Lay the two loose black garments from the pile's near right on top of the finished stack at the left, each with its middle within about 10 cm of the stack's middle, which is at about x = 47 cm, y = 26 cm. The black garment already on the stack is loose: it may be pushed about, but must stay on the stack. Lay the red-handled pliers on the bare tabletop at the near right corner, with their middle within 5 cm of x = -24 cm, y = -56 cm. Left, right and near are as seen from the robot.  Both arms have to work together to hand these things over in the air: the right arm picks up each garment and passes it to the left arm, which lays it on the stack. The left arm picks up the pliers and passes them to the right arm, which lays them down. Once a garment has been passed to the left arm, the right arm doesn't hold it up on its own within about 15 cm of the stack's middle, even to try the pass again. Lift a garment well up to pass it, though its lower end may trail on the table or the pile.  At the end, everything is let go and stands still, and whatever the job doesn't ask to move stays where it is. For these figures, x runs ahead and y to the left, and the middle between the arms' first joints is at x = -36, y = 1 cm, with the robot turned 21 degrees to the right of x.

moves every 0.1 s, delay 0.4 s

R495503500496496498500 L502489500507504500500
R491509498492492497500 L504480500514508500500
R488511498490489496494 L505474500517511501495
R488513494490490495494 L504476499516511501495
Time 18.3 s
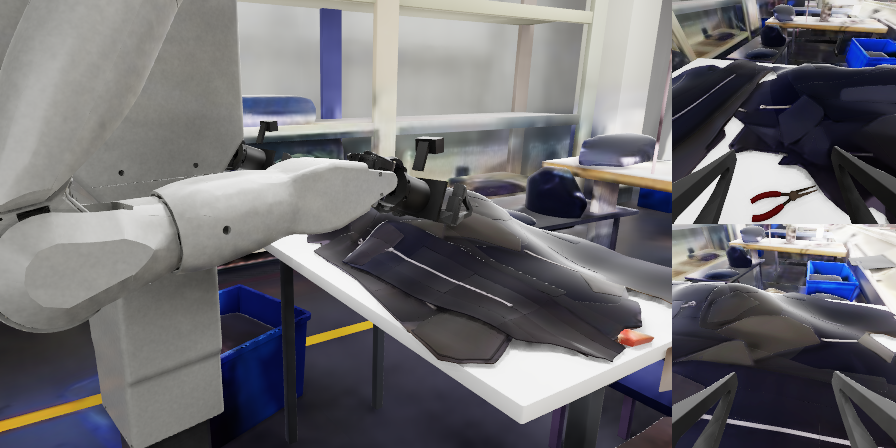C516 R552554466569536562568498426089e430542364 L471553559570535562567500425089e356542449

R488512495490490495494 L505476499516511501495
R487512497490489496500 L505476498517511501500
R488511497490489496495 L505476498517511501500
R489511496490490495500 L505476498516511501500
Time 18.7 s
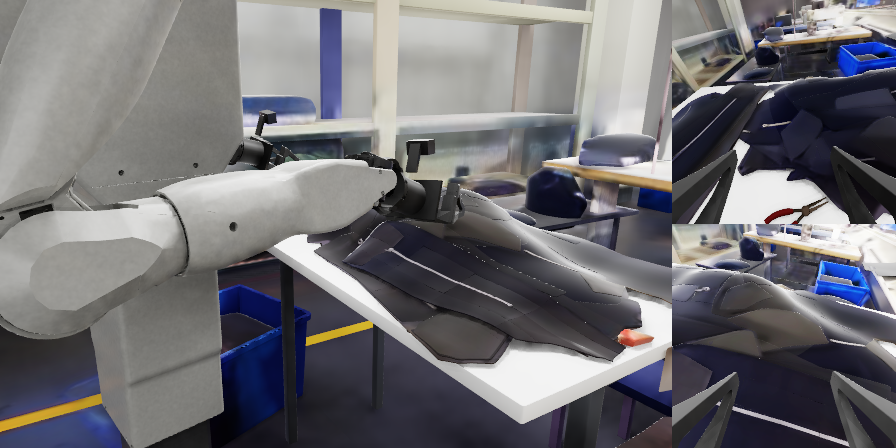C516 R548557467563539567576487436083e435541356 L473543559578522559557517419085e348541457

R488512496490490495494 L505475499516511501494
R488512496490490496500 L505474500517511500494
R489511496490490496495 L505474501517511500495
R490510496490490495500 L505475500516510501500
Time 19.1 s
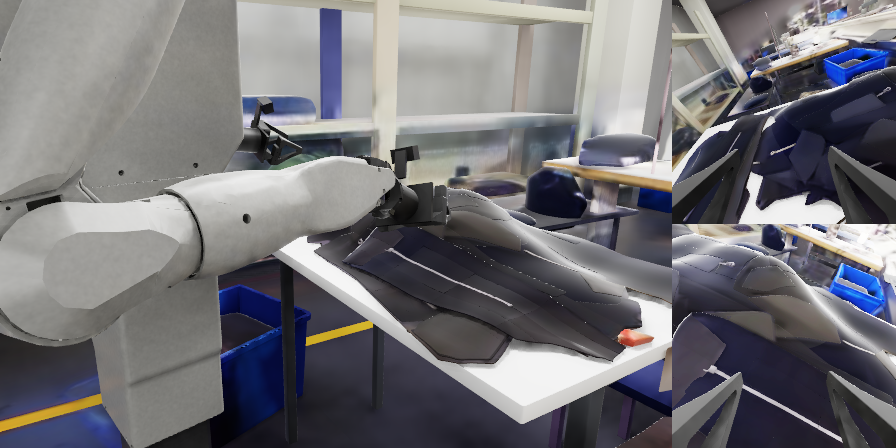C516 R543559467556543571583476449078e441538347 L474534558585512551545535418083e340539467

R489510496490489495495 L505473501517510500500
R489511496491489495500 L505472500517511500500
R490510496491490495494 L505474501517511500494
R490510497490490495500 L505474501517510500494
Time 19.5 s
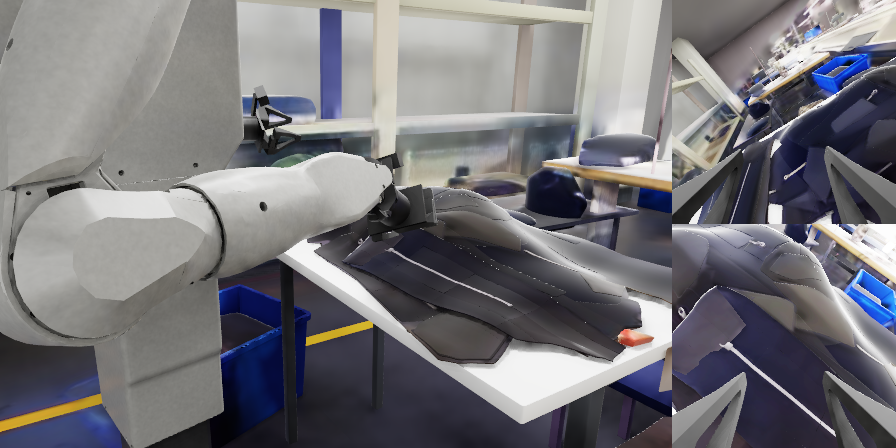C516 R537563467548549573587465466071e449534338 L476524557592503539531554422076e334536479

R490510497490490495495 L505474501517510500495
R492509498491490495500 L505474501517511501500
R493508498491490495495 L505474501517511501500
R491508498491489495500 L505473501517511500500
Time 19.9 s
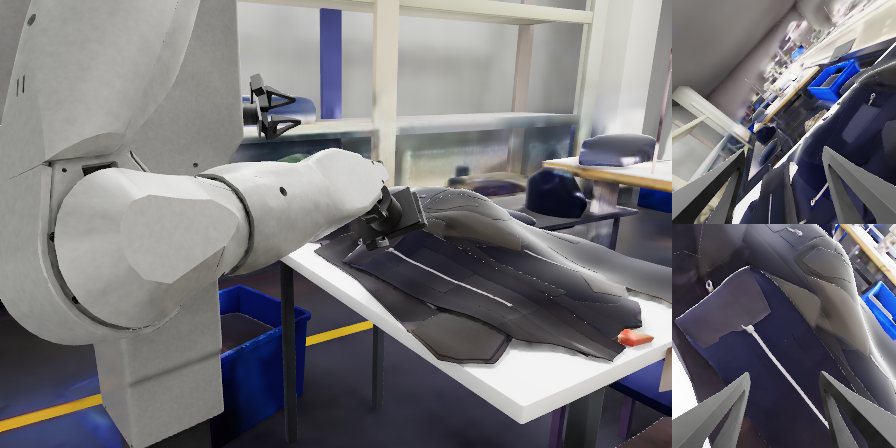C516 R531567467540556573589457485064e458531332 L477514557597496524520572433071e330532492

R492508498491489494494 L505473501517511500494
R493508497491490494500 L505474501517510500494
R493508498491490495495 L505474502517510500494
R493507499491490495500 L505474501516510500500
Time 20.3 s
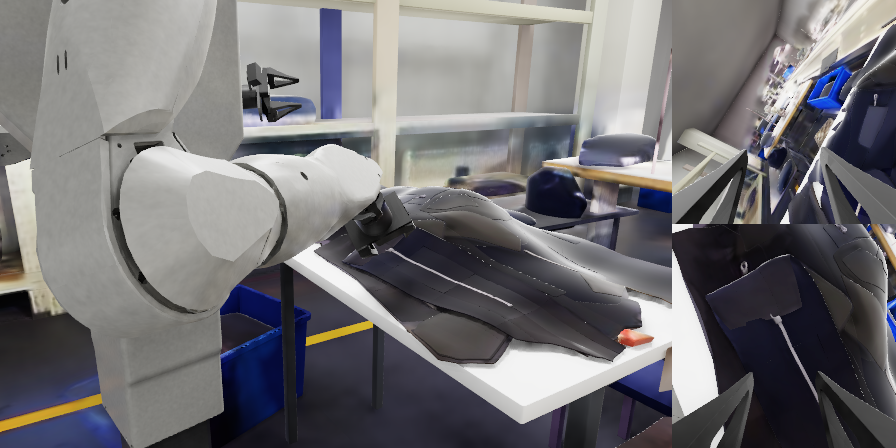C516 R525571467531564570586450507056e469527327 L479501556600492505509588453068e328527507

R499503499495494496500 L503483503510506500500
R500503499496495496500 L503485503509505500500
R497505498494494496500 L503486501509506500500
R495506498494494497500 L503486501510507501500
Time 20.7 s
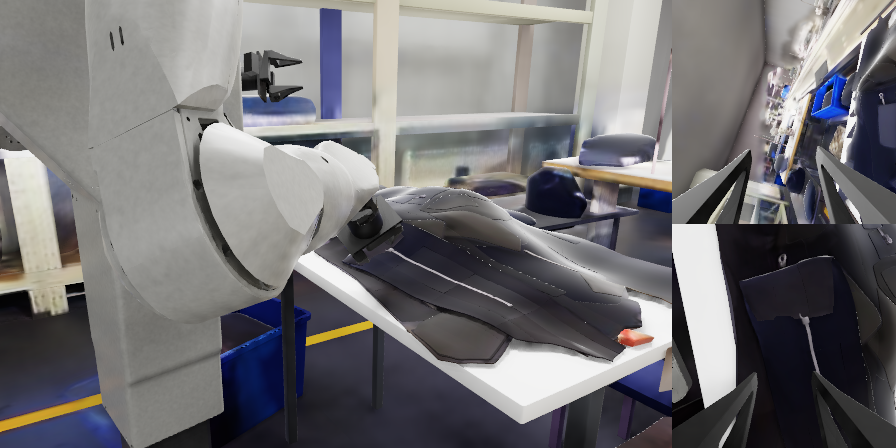C516 R520575466525570567582447524050e478524326 L480493555599494490503596471060e329522518

R503501499497497497500 L502489503506504500500
R503502499498498498493 L502491503505503500495
R500503499497497498493 L502492502505503499495
R498504499497497498500 L502493502505503500500
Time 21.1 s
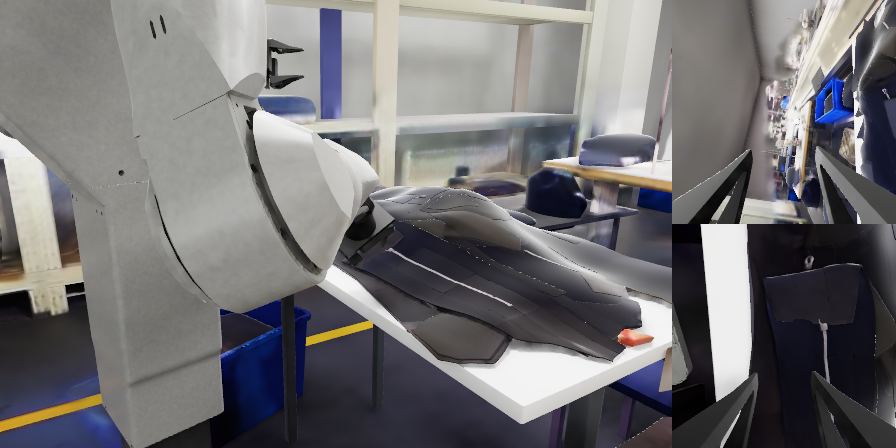C516 R516577466522574563577447536050e484522326 L481487554598496481501599484059e330518527

R500503499497497498500 L502491502505503500500
R501502498497498498500 L502491501505504500500
R501502499497498498500 L502492502505503500500
R501502499498498498500 L502494503504502500500
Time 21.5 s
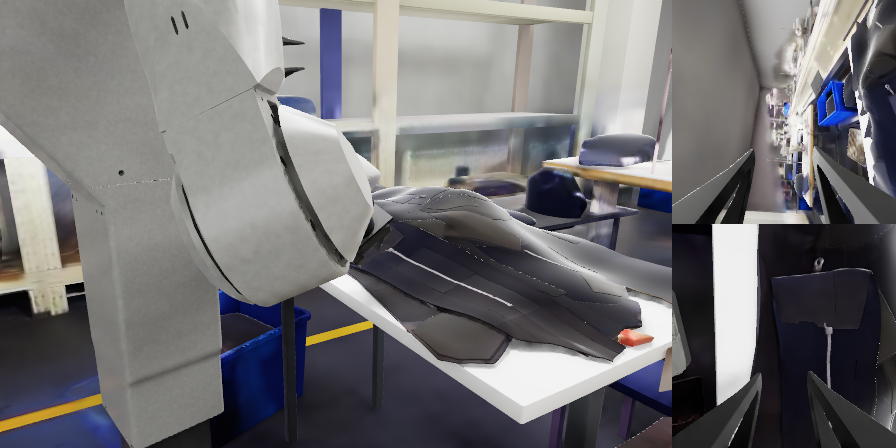C516 R515577466520576562573446542043e488522326 L482483555597498475500600494054e331515533

R502502499 L501497501
R504501499
R503501499
R503502499
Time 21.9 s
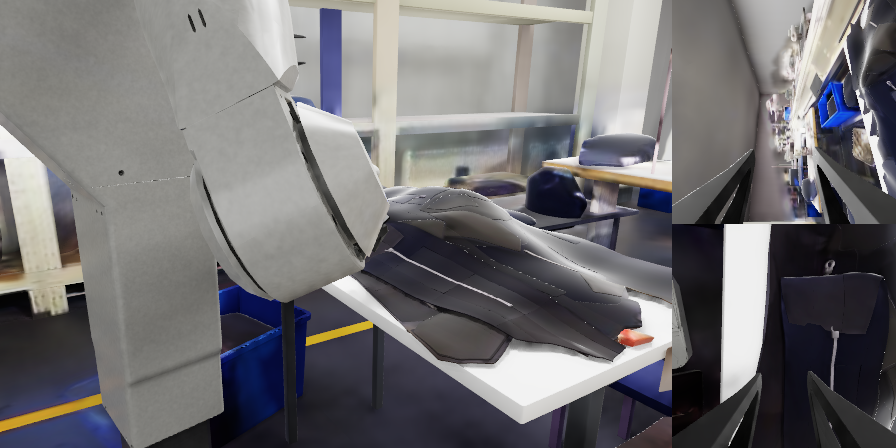C516 R514578466520578560571447546043e490521327 L482480555596500472499600500054e332513536

R503502498
R502501498
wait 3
R505507509
R508513517
R510512518501499500500
R507508516
R504509512
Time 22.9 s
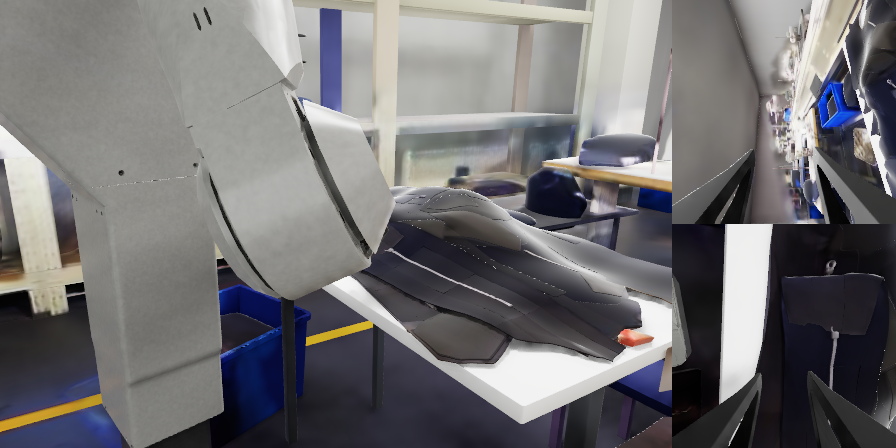C516 R515578466520578559570446547043e491522327 L482479555596501471499600501054e332512537

R501507507
R501506507
R500506506
R500505506
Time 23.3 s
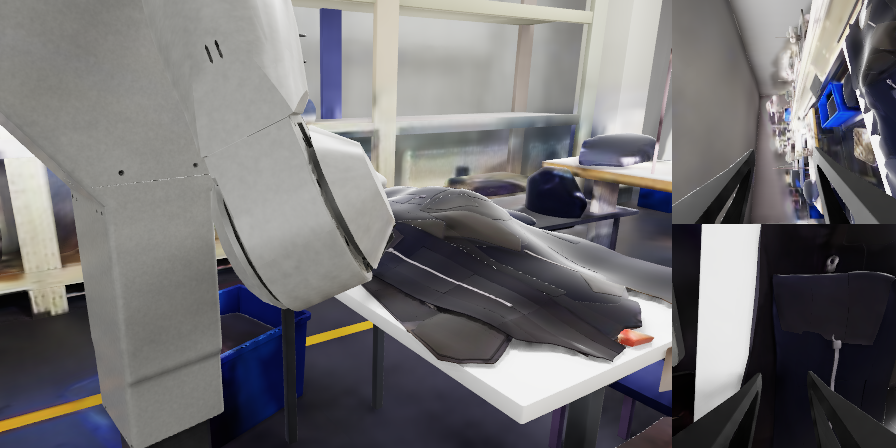C516 R518584472520578560569446547043e491526333 L482479555596501471499600501054e332512537

R500504505
R500506504
R500507502499500500486
R500508500499500500486
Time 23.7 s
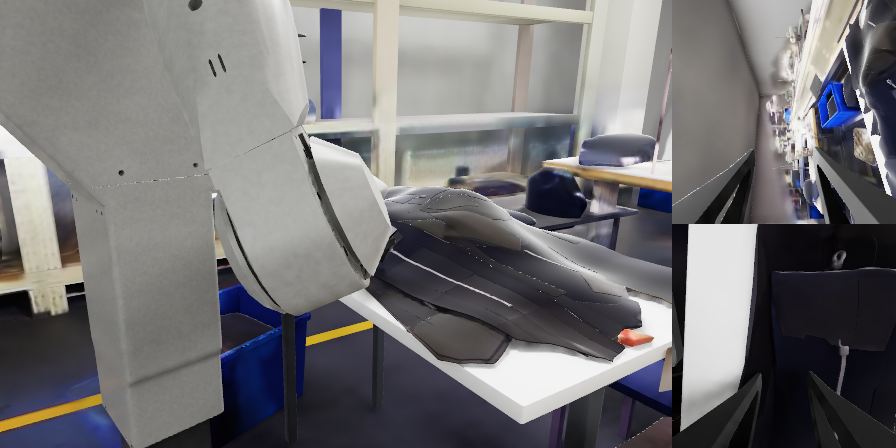C516 R519586473520578560569446547043e491528335 L482479555596501471499600501054e332512537

R500507499499501500483
R501506499499501500490
R501507499499501500477
R501506499500500500482
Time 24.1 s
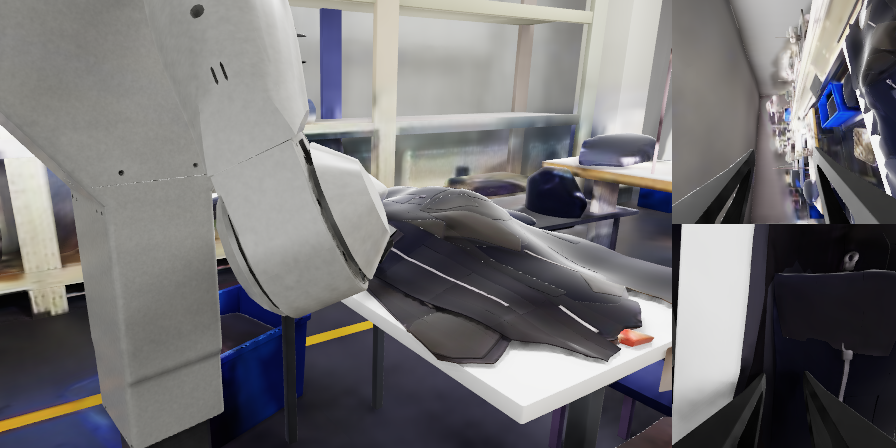C516 R518587475520577561569445548031e491529336 L482479555596501471499600501054e332512537

R501505499500500500489
R501505498499501501489
R501504498499501501489
R501504498
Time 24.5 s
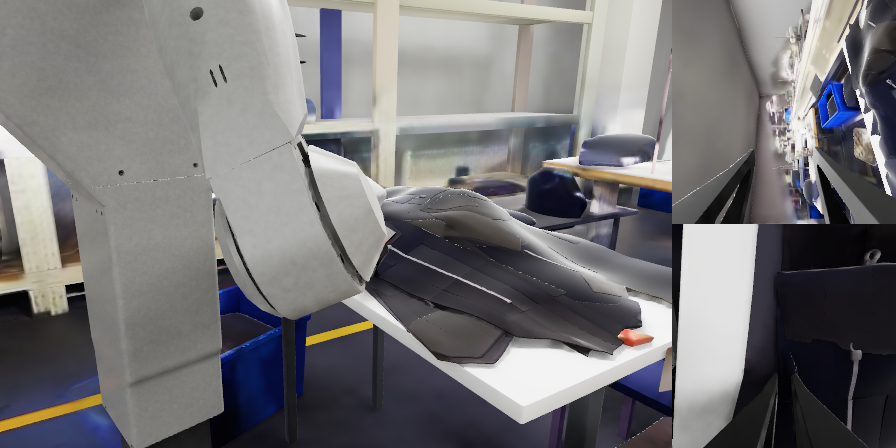C516 R518588475520577560569445548012e490529336 L482479555596501471499600501054e332512537

R501504498
R501503498
R500503498
R501503498
R501503498
R501503498
R501503498
R501503498
R501503499
R500503498
R501503498
R501499498
R501496498
R500494499
R499492500
R500487500
R500483501
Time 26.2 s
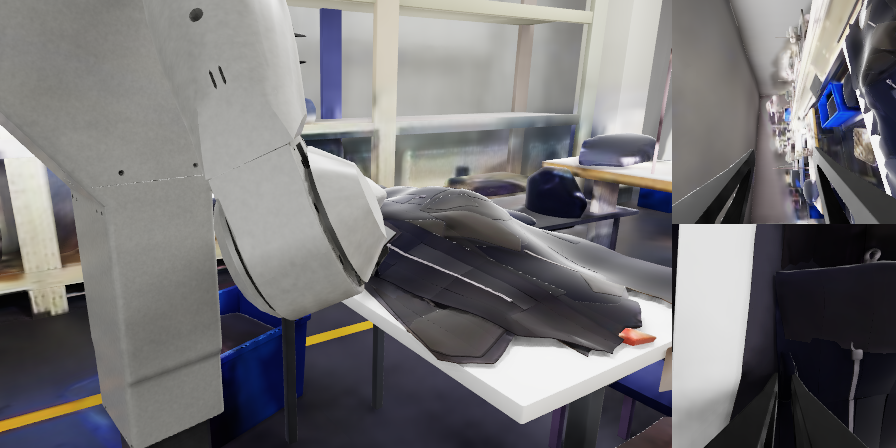C516 R518588476520577561569445547012e490529337 L482479555596501471499600501054e332512537

R500466507
R498452512
R499442519503499498490
R501440522503499497490
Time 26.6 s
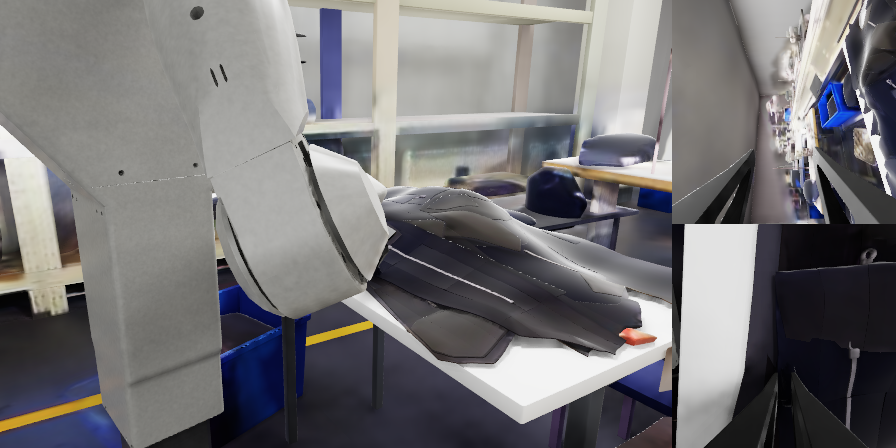C516 R518586475520578559570447548012e491529336 L482479555596501471499600501054e332512537

R500440526503499497490
R498438530504499496490e511514529
R498437533505499496490e508518536
R494437536506499497490
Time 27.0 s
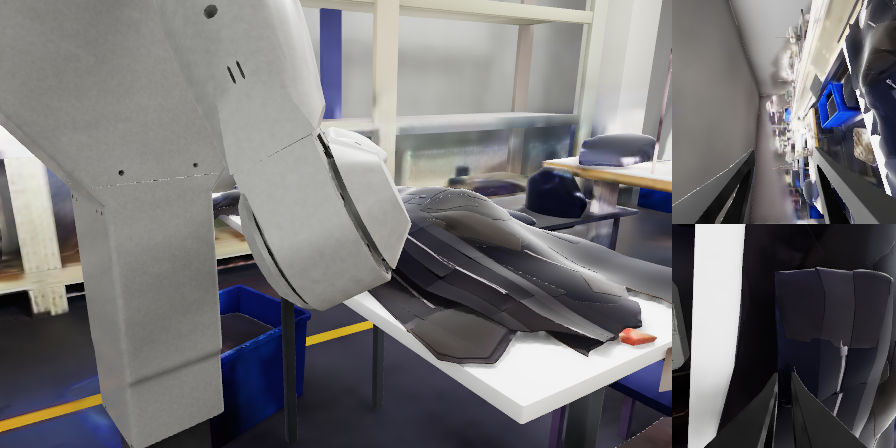C516 R517571478519579558571448548012e495528339 L482479555596501471499600501054e332512537

R495438536506498497490
R498436536505497495490e519513551
R498434538505494495490e516514558
R494433543507491497490
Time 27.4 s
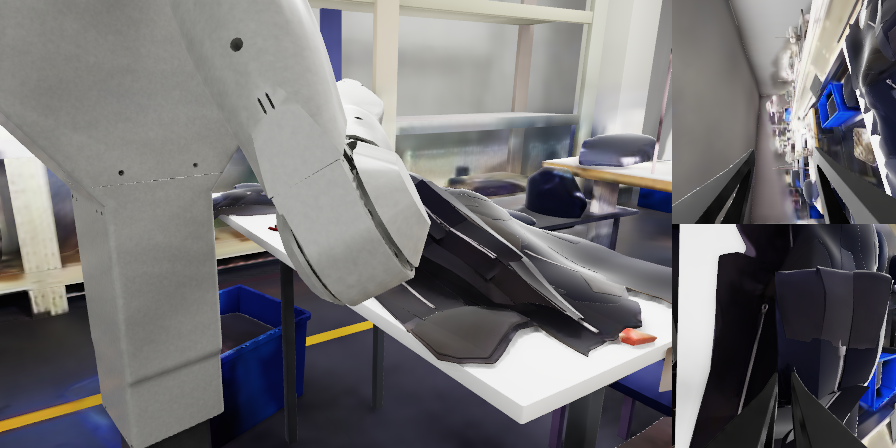C516 R517551487522578559569445547012e501532350 L482479555596501471499600501054e332512537

R494437541506489497490
R496439539505488496490e519501563
R495439539505486496490e515500564
R493441539506486497490e516496562
